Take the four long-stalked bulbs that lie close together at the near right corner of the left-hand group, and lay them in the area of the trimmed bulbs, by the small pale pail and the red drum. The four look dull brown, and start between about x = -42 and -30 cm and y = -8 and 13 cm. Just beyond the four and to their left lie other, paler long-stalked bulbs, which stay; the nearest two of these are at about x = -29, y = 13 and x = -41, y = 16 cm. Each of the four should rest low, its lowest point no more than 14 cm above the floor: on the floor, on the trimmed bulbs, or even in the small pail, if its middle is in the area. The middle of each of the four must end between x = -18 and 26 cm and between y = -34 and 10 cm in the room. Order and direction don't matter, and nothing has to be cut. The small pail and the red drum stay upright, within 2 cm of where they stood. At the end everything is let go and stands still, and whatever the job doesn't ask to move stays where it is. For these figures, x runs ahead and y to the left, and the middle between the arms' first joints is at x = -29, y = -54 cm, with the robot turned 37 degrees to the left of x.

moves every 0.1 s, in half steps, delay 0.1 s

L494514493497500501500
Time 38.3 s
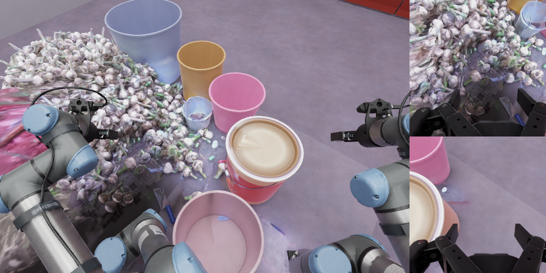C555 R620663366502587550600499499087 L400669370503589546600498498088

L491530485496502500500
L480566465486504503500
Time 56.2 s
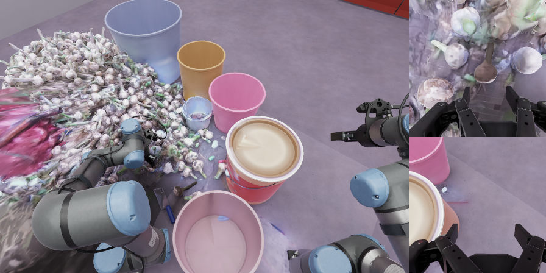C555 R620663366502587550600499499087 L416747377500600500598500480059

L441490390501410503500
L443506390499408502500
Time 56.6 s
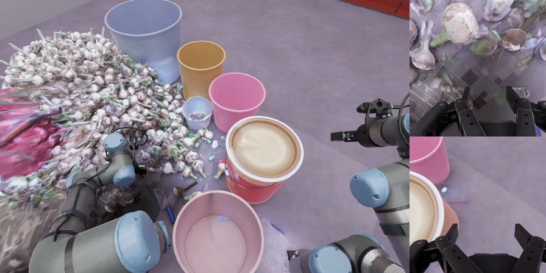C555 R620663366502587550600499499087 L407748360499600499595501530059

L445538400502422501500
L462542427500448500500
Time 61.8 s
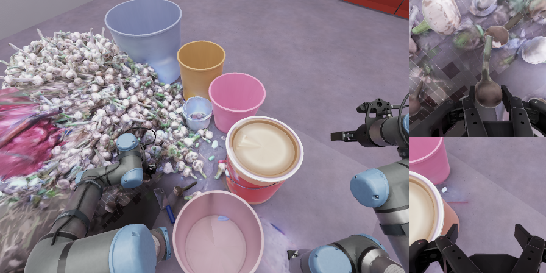C555 R620663366502587550600499499087 L429750370499600500599501514043

L552596542500526500490
L524590519500510500490
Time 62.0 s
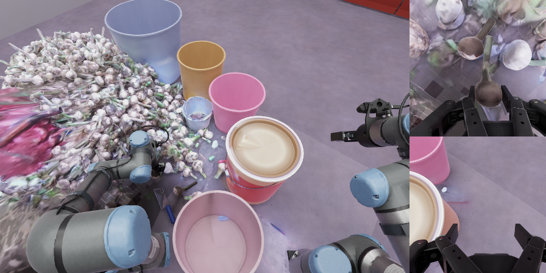C555 R620663366502587550600499499087 L433757374499600500600501506043

L500566500
L500546500
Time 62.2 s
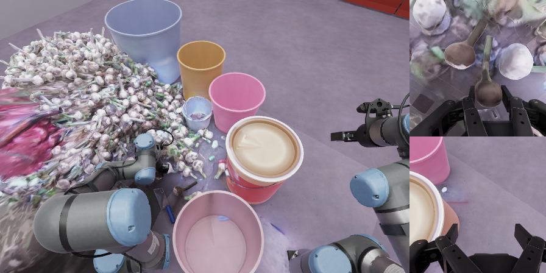C555 R620663366502587550600499499087 L434764374499600500600501506043

L500520500
L501512498
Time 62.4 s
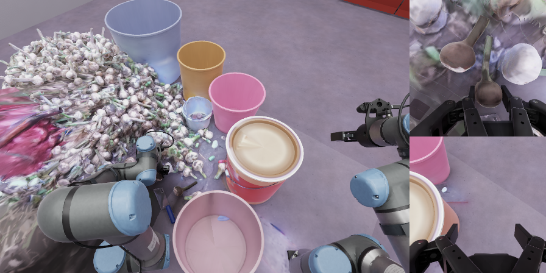C555 R620663366502587550600499499087 L433766374499600500600501506043

L501504498500500500514
L500502500500500500514
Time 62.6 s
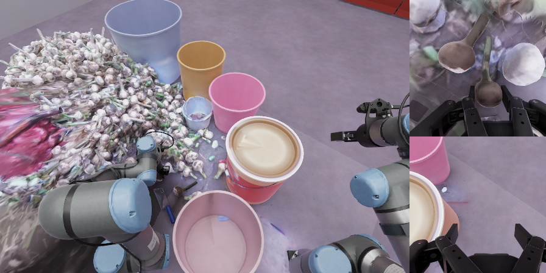C555 R620663366502587550600499499087 L434766374499600500600501506045

L500502500500500500514
L500502500500500500511
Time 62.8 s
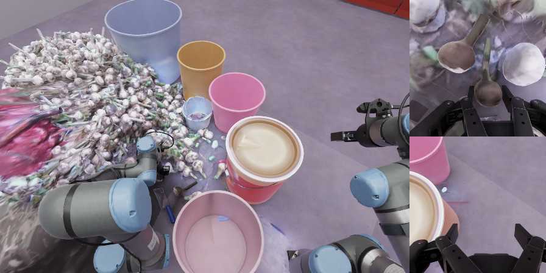C555 R620663366502587550600499499087 L434766374499600500600501506057

hold
hold
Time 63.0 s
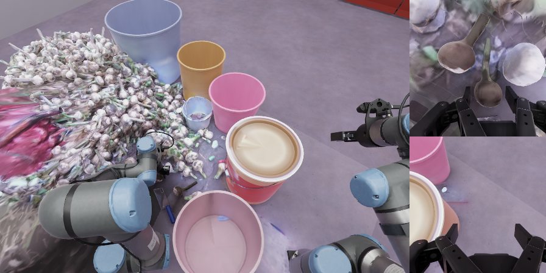C555 R620663366502587550600499499087 L434767374499600500600501506057

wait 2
L500482500
L500466500
L494422498500502500511
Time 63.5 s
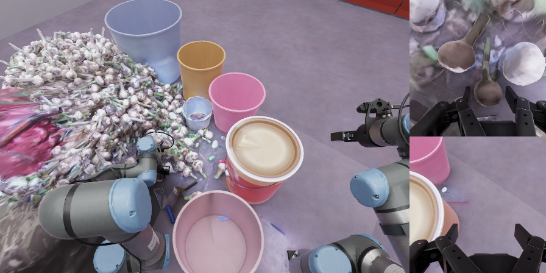C555 R620663366502587550600499499087 L434764373499600500600501506057

L490396493500502500511
L453398467502506501511
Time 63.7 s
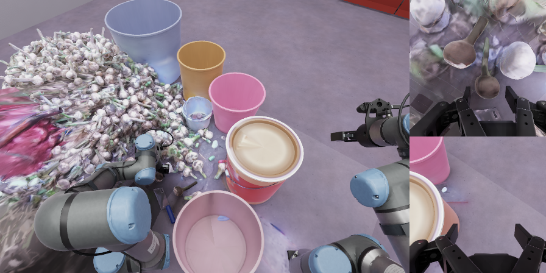C555 R620663366502587550600499499087 L432753372499600500600501505068

L422426443500508500500
L392466418500514500500
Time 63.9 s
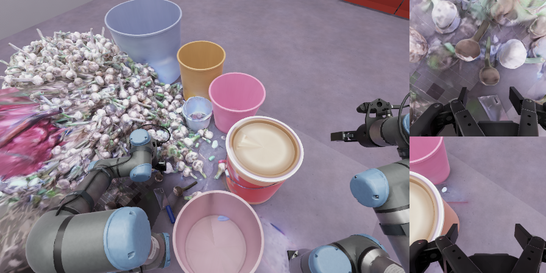C555 R620663366502587550600499499087 L427748368499600500600501503068

L388486417500514500500
L384504411501516498500
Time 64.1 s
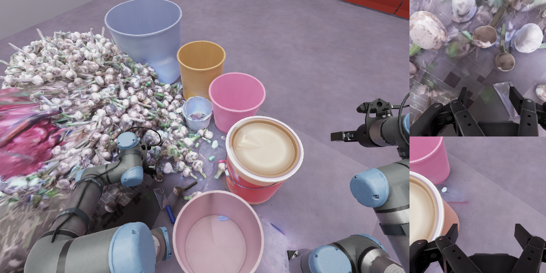C555 R620663366502587550600499499087 L416747361499600500600501498068

L383502412501516498500
L384504411500516500500
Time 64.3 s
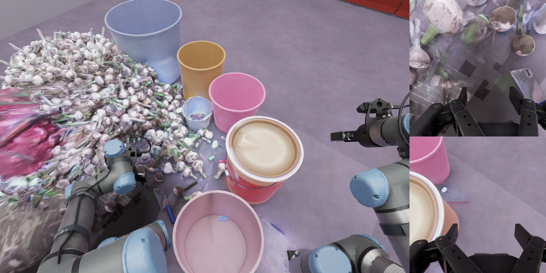C555 R620663366502587550600499499087 L406747353500600500600500493068

L384506411502516501500
L394524417500512500500
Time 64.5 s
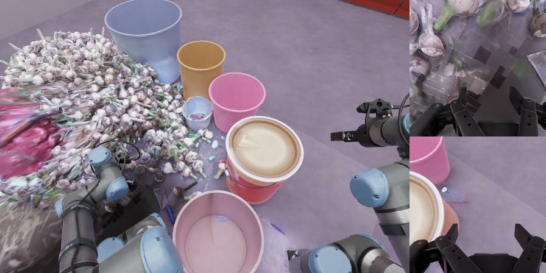C555 R620663366502587550600499499087 L393748343499600500599501487068

L402540425500512500500
L433544449500506500500
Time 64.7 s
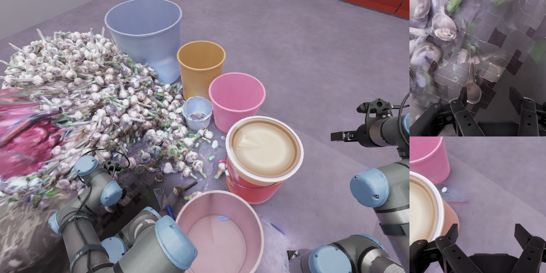C555 R620663366502587550600499499087 L385752336500600500599501484068

L454536465
L482518486
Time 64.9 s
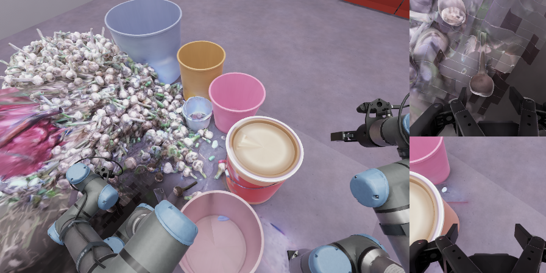C555 R620663366502587550600499499087 L381754334499600500599501484068

L492508494
hold
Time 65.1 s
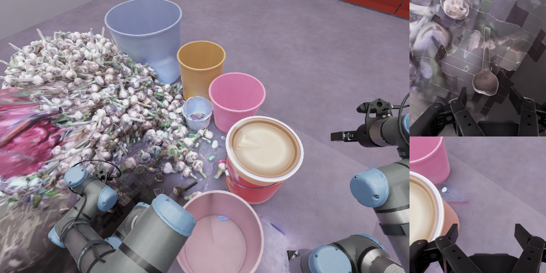C555 R620663366502587550600499499087 L380755333500600500599500484068

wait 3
L500510500500502500500
L500522500
